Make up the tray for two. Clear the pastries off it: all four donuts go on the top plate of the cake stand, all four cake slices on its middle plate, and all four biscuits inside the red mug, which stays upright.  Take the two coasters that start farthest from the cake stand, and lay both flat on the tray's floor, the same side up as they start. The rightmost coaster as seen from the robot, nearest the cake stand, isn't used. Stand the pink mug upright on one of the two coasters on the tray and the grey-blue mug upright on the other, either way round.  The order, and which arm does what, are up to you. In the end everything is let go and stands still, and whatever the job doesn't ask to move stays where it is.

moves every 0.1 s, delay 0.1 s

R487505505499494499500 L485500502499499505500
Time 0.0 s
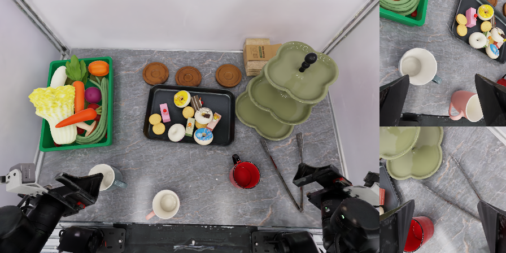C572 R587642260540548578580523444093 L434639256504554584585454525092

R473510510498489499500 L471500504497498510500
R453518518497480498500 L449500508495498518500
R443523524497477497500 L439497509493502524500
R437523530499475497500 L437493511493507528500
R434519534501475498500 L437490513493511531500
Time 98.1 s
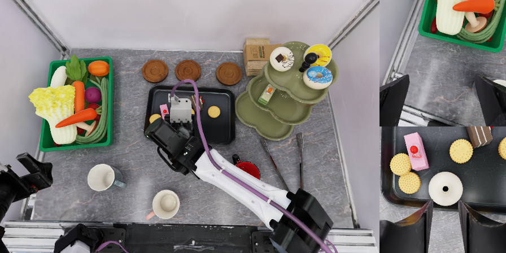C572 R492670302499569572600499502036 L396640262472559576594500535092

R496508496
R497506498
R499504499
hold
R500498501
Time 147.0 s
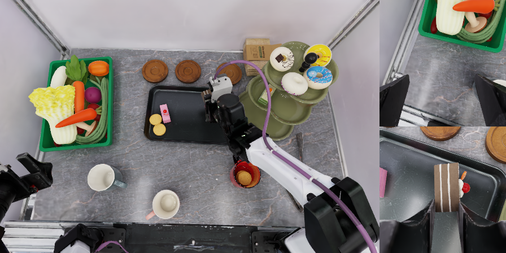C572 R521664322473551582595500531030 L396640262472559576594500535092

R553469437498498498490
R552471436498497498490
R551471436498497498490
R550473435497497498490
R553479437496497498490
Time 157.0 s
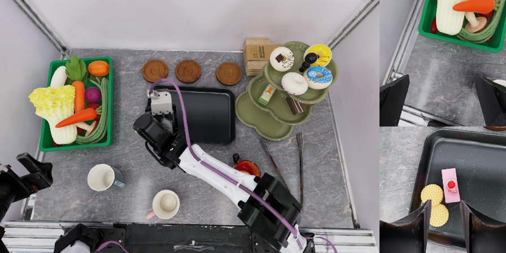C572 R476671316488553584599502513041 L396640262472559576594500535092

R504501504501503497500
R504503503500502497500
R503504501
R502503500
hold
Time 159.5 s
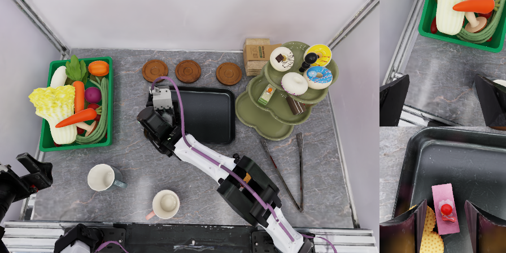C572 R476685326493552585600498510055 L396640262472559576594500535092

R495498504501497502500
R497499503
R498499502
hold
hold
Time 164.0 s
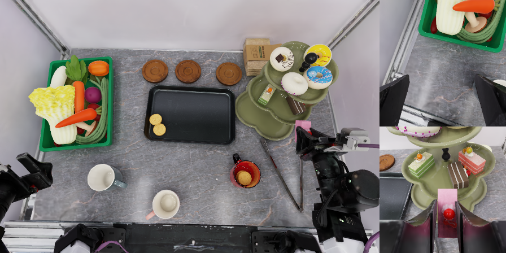C572 R585639292496511599600504503024 L396640262472559576594500535092

R485489493508483496490
R481489496507486496490
R485490497506489496490
R489491498505492496490
R490491498504493496490
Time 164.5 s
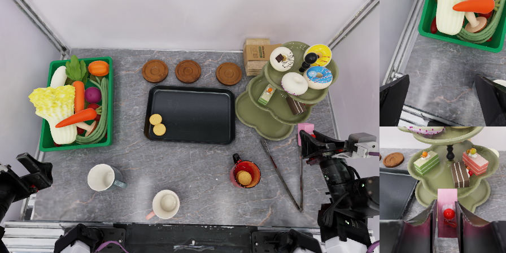C572 R583638291485507599599503515024 L396640262472559576594500535092

R493493498504495497490
R495495498503497498490
R498497499
hold
hold
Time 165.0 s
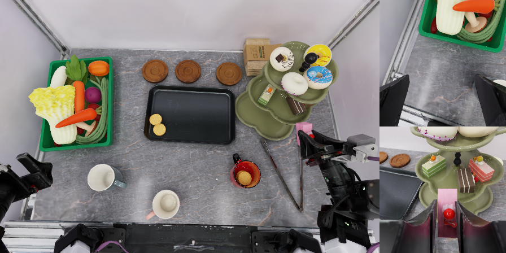C572 R580636290480503598598500520024 L396640262472559576594500535092

R501502500
R502502500
R501502500
R501502500
R501502500
R501502500
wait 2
R498502513
R496502526
R494501538499500500490
R493494546
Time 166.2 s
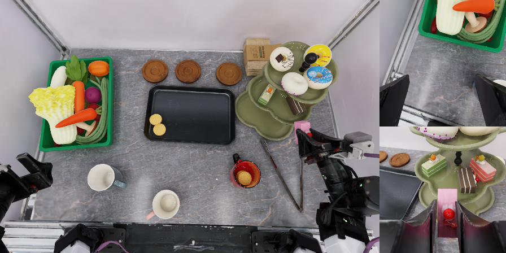C572 R579641294479509597598502521025 L396640262472559576594500535092

R496481549505502497490
R496469550509502496490
R497475544510502497490
R498488537508503498490
R499500525506502498490
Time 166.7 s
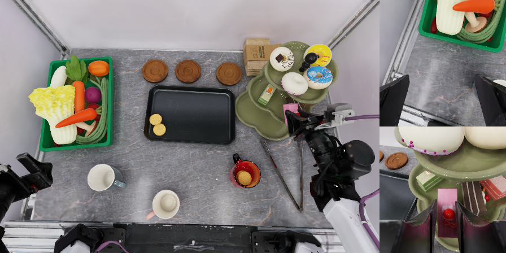C572 R577642309479510597598502521025 L396640262472559576594500535092

R499505519505502499490
R500504512503501499490
R499498508503501499490
R498493504503500499490
R498493503503500499490
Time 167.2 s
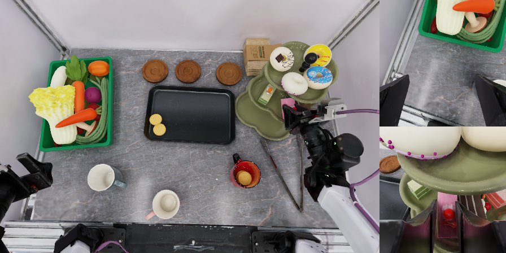C572 R577645314481508598598501519025 L396640262472559576594500535092

R498494503
R498494503
R498494503
R499496502
R500498502
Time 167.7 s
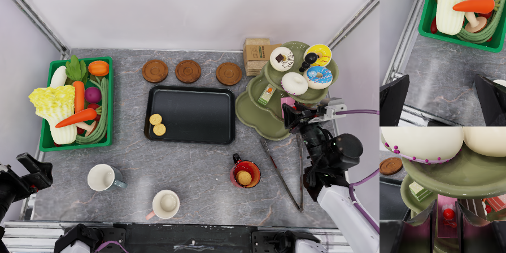C572 R576644314481506598598500519025 L396640262472559576594500535092

R500498502
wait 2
R500498501
R500498501
R500498501
R500498501
R500498501
R500498501
R500498501500500500514
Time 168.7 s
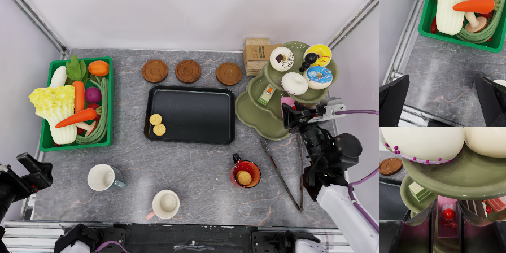C572 R576644315481506598598500519026 L396640262472559576594500535092

R500498501500500500512
R500499500500500500510
hold
R500502499
R500502499
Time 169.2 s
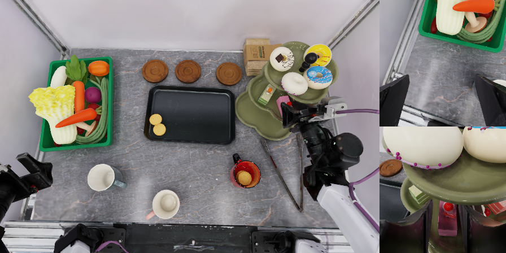C572 R576643315481505598598499519037 L396640262472559576594500535092

R500502499
R500502499
R500502499
R500502499
R500502499
R500502499
R500502499
R500502499
R500502499
R500502499
R500502499
hold
R500502499
R501490493
R502479486
R506476468
R509475453
R513486441
R510505434496498501500
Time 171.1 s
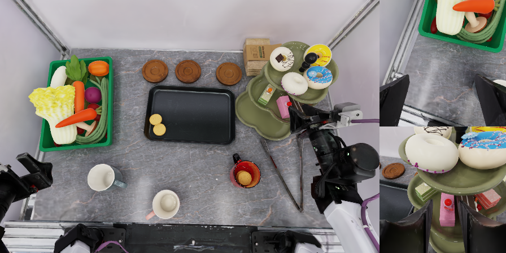C572 R579634306483502598598498517037 L396640262472559576594500535092

R492521433490496500500
R476529434485494500500
R449537456480492499500
R432546478475492498500
R424555501471494497500
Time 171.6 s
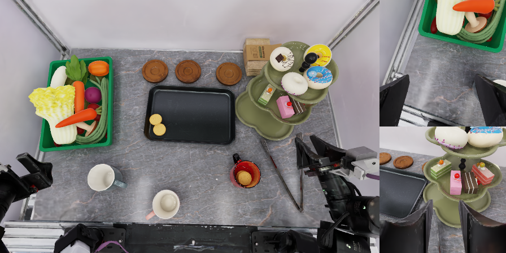C572 R566632282473504596596495527037 L396640262472559576594500535092

R435556513469502494500
R447538521476508492500
R449522526483511493500
R445514528486509494500
R441510528488508496500
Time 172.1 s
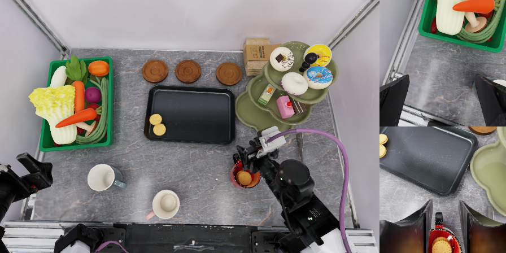C572 R536654287467545583592496539037 L396640262472559576594500535092

R436510528487506497500
R434514525486505497500
R432517522485503496500
R431520520484502496500
R431522518483501495500
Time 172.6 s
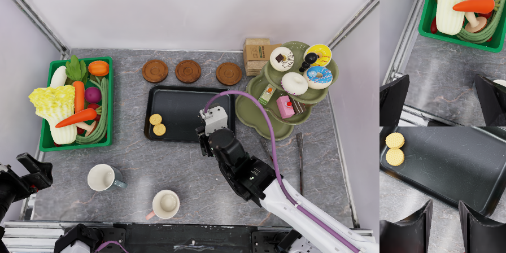C572 R506660298469561573591496541037 L396640262472559576594500535092

R431524517481501494500
R433525514481500493500
R435527511480499493500
R448526504481499493500
R460524499482499493500
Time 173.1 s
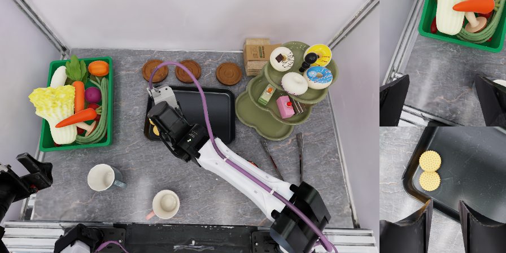C572 R476668309470574560589499545037 L396640262472559576594500535092

R482519492486500494500
R497512489490501495500
R506508487493501497500
R504504492495502499500
R501501495497501500500
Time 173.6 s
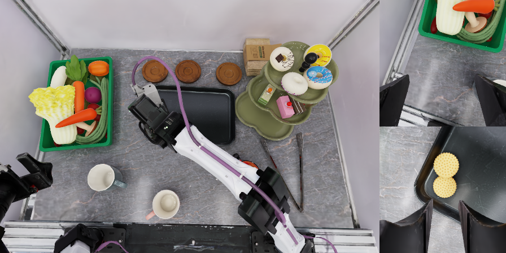C572 R471673308474581553589499546037 L396640262472559576594500535092

R500501495497501500500
R500500497
R499499498
R498498500
R498499501
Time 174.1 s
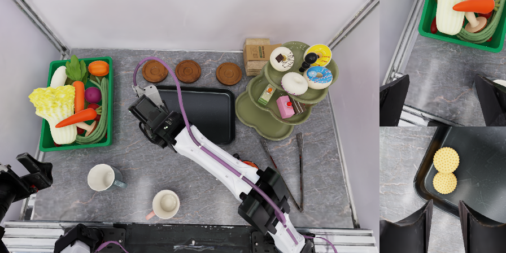C572 R472673307475583550589500545037 L396640262472559576594500535092

R498499501
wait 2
R500502500
R500502500
R500502500
R499510502500500500524
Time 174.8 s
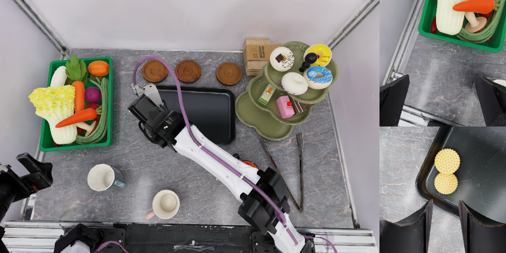C572 R472672307474582551589500545037 L396640262472559576594500535092

R498517504500500500524
R497523505501500500518
R497526506
R498528507
R498527507
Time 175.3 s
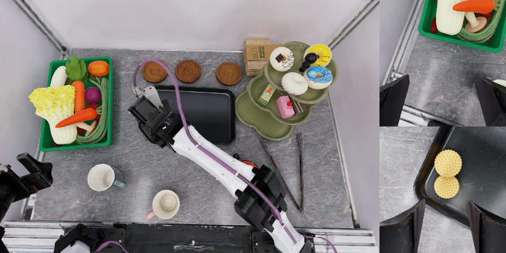C572 R471678308475583550589500545061 L396640262472559576594500535092

R498527508
R499527508
R500525507
R500524507
R501519506
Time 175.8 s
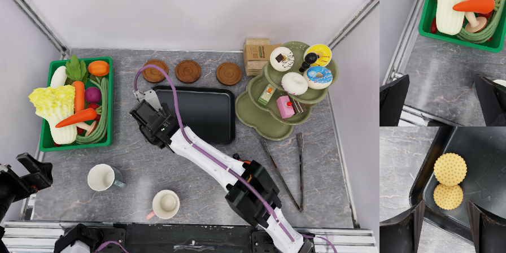C572 R469686309474582550589500545061 L396640262472559576594500535092

R501516506
R503512505
R503509504
R504508503
R504508502
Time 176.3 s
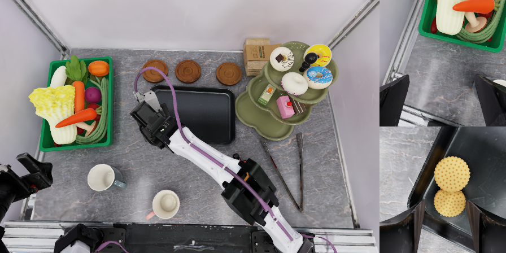C572 R468688310474582551589501545061 L396640262472559576594500535092

R505508502
R505508502
R504507501
R502503502
R501500503
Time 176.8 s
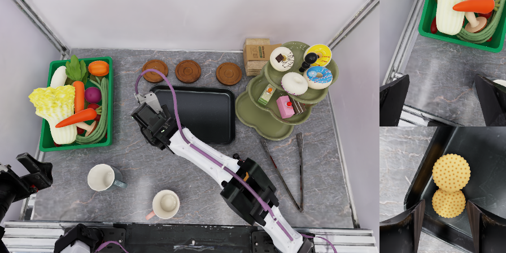C572 R469690309474582551589500545061 L396640262472559576594500535092

R501500503
R502500502
R502500501
hold
hold
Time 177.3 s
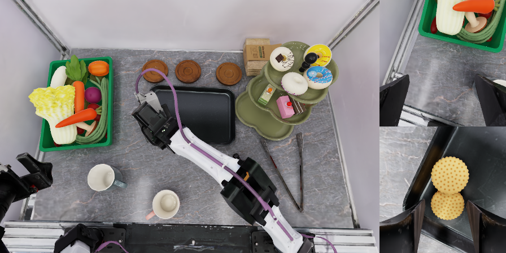C572 R469690310474582551589500545061 L396640262472559576594500535092

hold
hold
R500500499499500500474
R500500499499500500474
R500500499499500500481
R501500499500500499490
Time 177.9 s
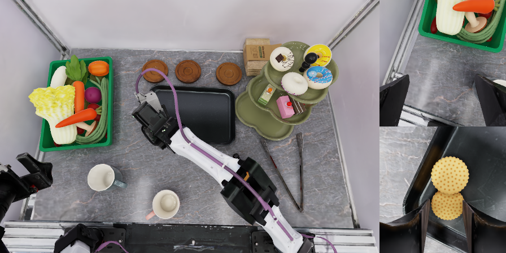C572 R469690310474582551589500545046 L396640262472559576594500535092

R501500499500500499490
R501500499500500499490
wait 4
R504487493
R508475487
R517460478499500499490
R526444471498500499490
R539436466497500499490
R546433465496500500490
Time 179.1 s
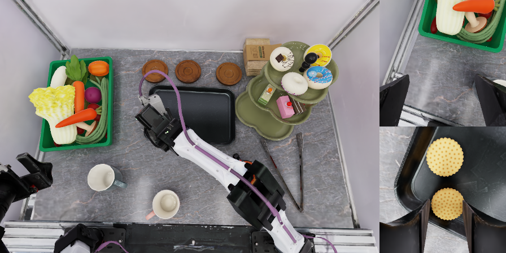C572 R477684303478585547589498546046 L396640262472559576594500535092

R557442462494499499490
R564454460491498498490
R571464461489498496490
R573468461488498495490
R571470459488497495490
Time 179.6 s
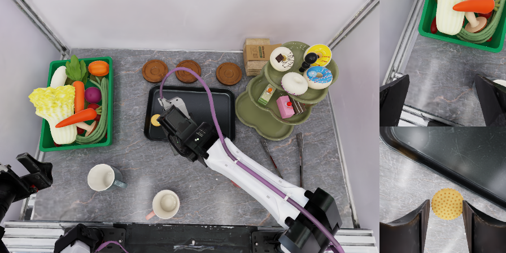C572 R500669290482591538589498546046 L396640262472559576594500535092

R571472456488496496490
R572477454488495495490
R574481453487495495490
R573487454487495495490
R571493454487494494490
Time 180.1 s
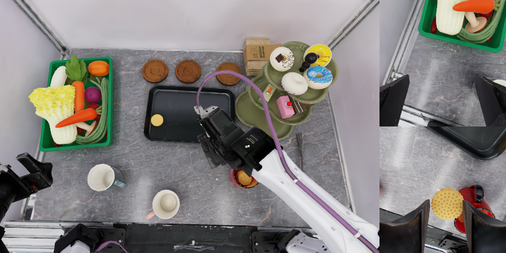C572 R527661276488596525588499547046 L396640262472559576594500535092

R560498459488494495490
R548501464490494496490
R528501475493495498490
R514500483496496500490
R504498490498496501490
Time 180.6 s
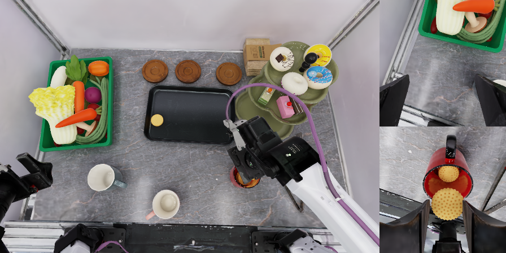C572 R544662266494599514587498549046 L396640262472559576594500535092

R501497493499498502490
R501497493
R501497493
R502497494
R501498496
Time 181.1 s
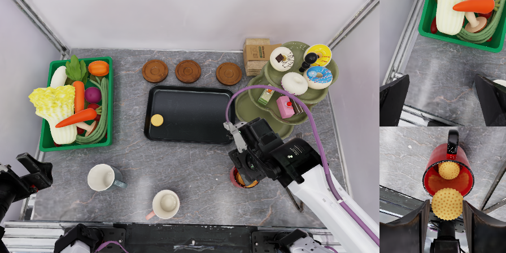C572 R544661264493599513586500551046 L396640262472559576594500535092

R501499498
hold
hold
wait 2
R500511502
R501521503
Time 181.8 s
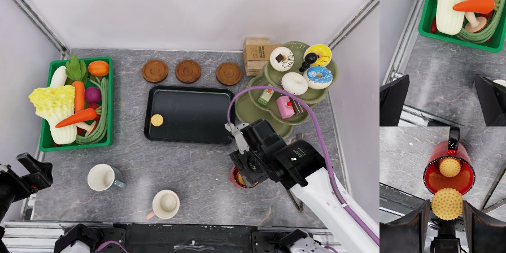C572 R545661264492599513586500551046 L396640262472559576594500535092

R501530504
R498533509
R495529512504500502490
R493526514504500502490
R493523514504500502490
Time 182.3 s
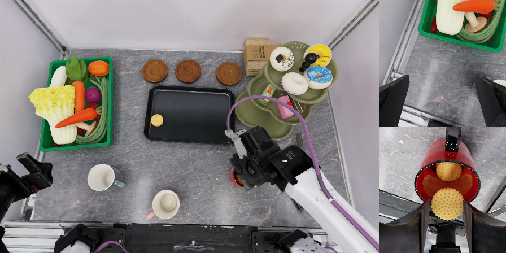C572 R547672262494599510586500551046 L396640262472559576594500535092

R493523513504500501490
R495517510
R495511509
R496506509
R496504508
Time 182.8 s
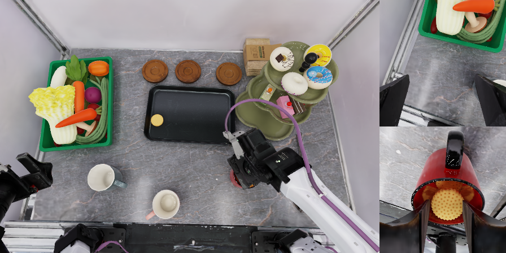C572 R546677263492599512586501551046 L396640262472559576594500535092

R497504507
R497504507
R497504506
R498503504
R499500503
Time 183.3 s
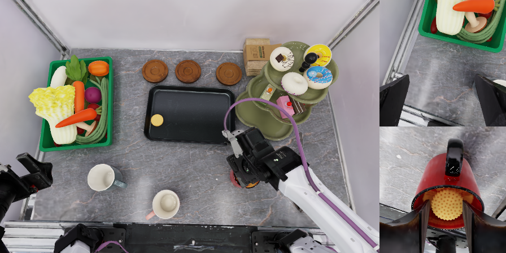C572 R545678264492599512586501551046 L396640262472559576594500535092

R500499502
hold
hold
R500499500500500500514
R500499500500500500505
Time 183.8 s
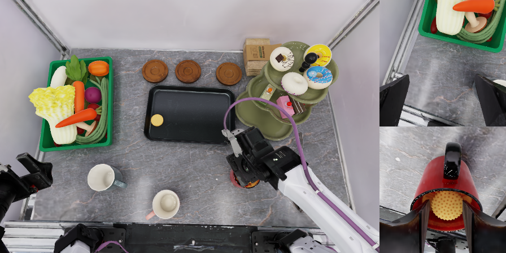C572 R545678265493599513586500550047 L396640262472559576594500535092

hold
hold
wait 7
R500488500
R500476500
R497459502500499501500
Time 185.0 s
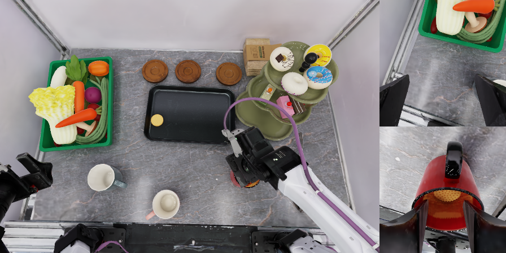C572 R545677265493599513586500550051 L396640262472559576594500535092

R495447503
R478458512503493505500
R462475519504488508500
R448496526505482510500
R439509534505480512500
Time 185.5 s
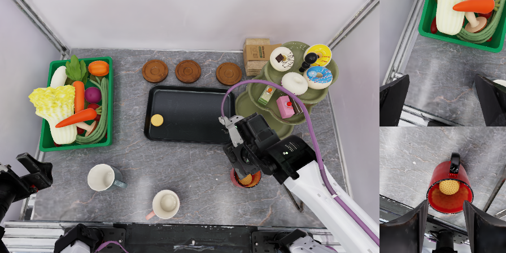C572 R537662272487597519582500557051 L396640262472559576594500535092

R432512543508479515500
R427507548511478517500
R424503551514477519500
R422502552515477520500
R423503551514477520500
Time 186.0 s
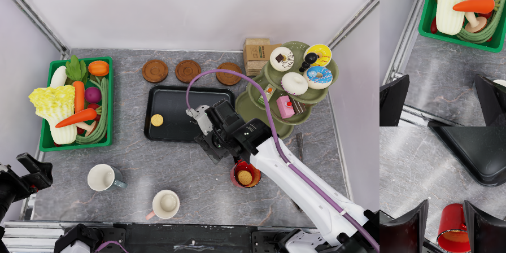C572 R517668285472594520569505573051 L396640262472559576594500535092

R422503551514476520500
R421502550514476520500
R421500549514475520500
R423499546514476520500
R425498544514476519500
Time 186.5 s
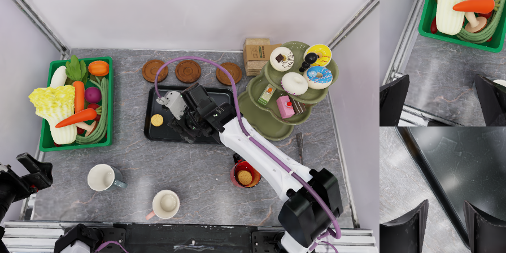C572 R490673305449583522546505588051 L396640262472559576594500535092

R436497535512479517500
R445495528510481515500
R462493515507486511500
R475490507505490509500
R484490500504493507500
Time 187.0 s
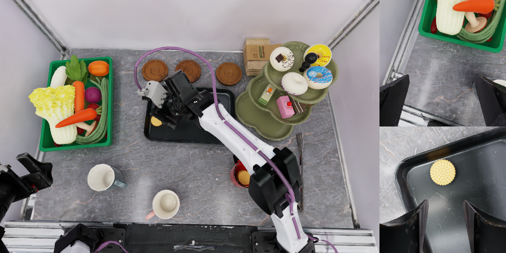C572 R475676316437575520531501595051 L396640262472559576594500535092

R487491499503494506500
R487491500503495506500
R488491499502495505500
R489492500502496505500
R492494500502497504500
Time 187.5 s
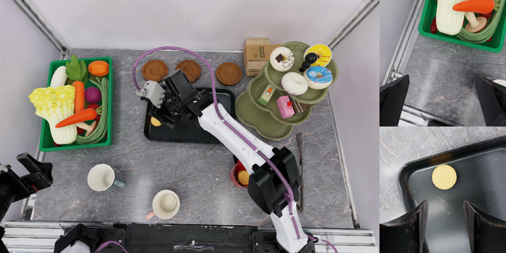C572 R473674316434573519528500596051 L396640262472559576594500535092

R495495502502499503500
R498497502
hold
hold
R502501499
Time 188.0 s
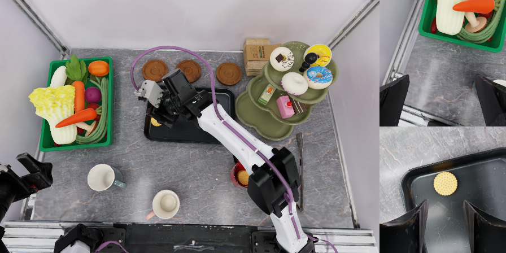C572 R471673316431570519526499597051 L396640262472559576594500535092

R502501499
R502501499
R502501499
R502501499
R502501499
R502501499
R502501499
hold
R501498500
R500497501
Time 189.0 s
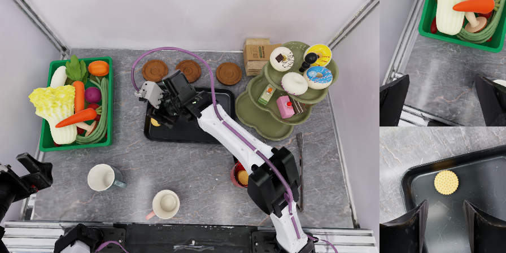C572 R472674316432571519526500597051 L396640262472559576594500535092

R500497501
R500497501
R497503502500500500521
R493510503500500500521
R490516504500500500515
R487522505
